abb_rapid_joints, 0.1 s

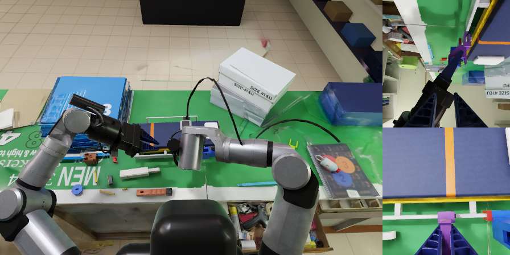R joints 46 -170 -80 -102 -95 64 -7, 456 -27 133, 54 5 -84, 4 -100 -3, 12. L joints -79 71 -39 -83 132 79 -42, 418 82 226, 2 -77 -64, 100 6 -4, 23. Camera -5 -1 922, 59 -6 -81, -4 -100 4
T_ROB_R: MoveAbsJ [45.6,-170.5,-80.0,-102.3,-95.4,63.5,-7.4], vmax, fine, tool0;
T_ROB_R: g_MoveTo 11.9;
T_ROB_L: MoveAbsJ [-78.8,71.1,-39.4,-83.3,131.9,78.7,-42.1], vmax, fine, tool0;
T_ROB_L: g_MoveTo 23.4;

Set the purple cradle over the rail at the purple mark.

T_ROB_R: MoveAbsJ [45.4,-171.0,-79.9,-102.1,-95.5,64.0,-6.9], vmax, fine, tool0;
T_ROB_R: g_MoveTo 0.0;
T_ROB_L: g_MoveTo 22.5;
